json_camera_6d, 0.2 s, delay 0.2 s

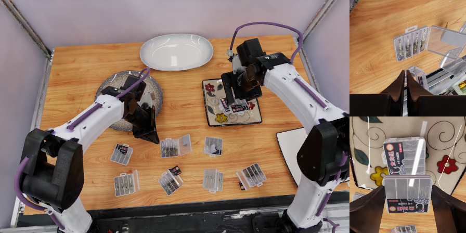R 225 -61 799, -9 13 99, 97 -21 11, 65. L -62 78 765, 47 41 78, 88 -25 -40, 0. Camera 795, 0 -40 -91
{"right": {"position": [0.225, -0.061, 0.799], "rotation": [-0.223, -0.968, 0.113, 0.971, -0.211, 0.113], "gripper": 0.065}, "left": {"position": [-0.062, 0.078, 0.765], "rotation": [-0.033, -0.879, 0.475, 0.882, -0.249, -0.399], "gripper": 0.000}}

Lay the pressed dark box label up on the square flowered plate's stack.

{"right": {"position": [0.212, -0.088, 0.819], "rotation": [-0.289, -0.955, 0.065, 0.951, -0.278, 0.134], "gripper": 0.052}, "left": {"position": [-0.074, 0.099, 0.764], "rotation": [-0.002, -0.866, 0.500, 0.877, -0.242, -0.414], "gripper": 0.000}}
